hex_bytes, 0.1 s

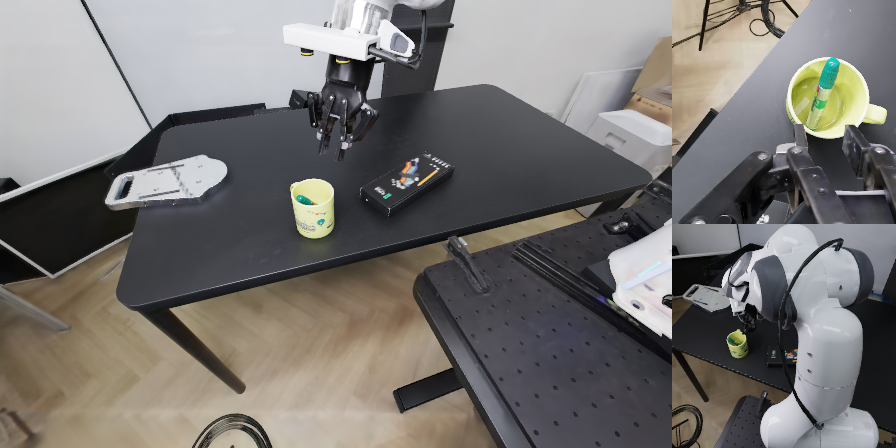R -12 280 444, -24 92 -33, -82 -1 58, 33. Camera 454, -1 73 68, 100 1 0

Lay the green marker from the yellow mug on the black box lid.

80A80A8247FE80A810A09
